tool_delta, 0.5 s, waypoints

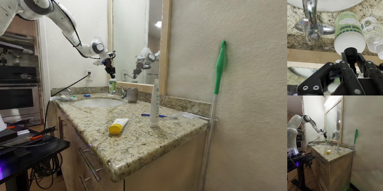R -283 6 1157, 29 91 31, -73 0 68, 27. Camera 201, 0 15 99, 100 -3 0

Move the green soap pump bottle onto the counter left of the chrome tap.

R474515536500501500473
